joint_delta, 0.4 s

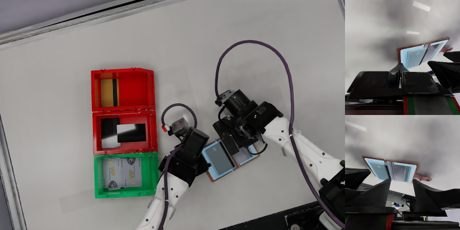R joints 25 112 76 -53 -9 11, 277 -137 39, -5 15 -99, 25 -96 -16, 68. L joints -44 114 72 -33 11 -58, 243 -14 22, 6 -32 -94, 21 -92 33, 0. Camera 294 66 1162, 10 -3 -99, -27 -96 0

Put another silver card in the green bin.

R500518479532500510501 L499513479547495495500
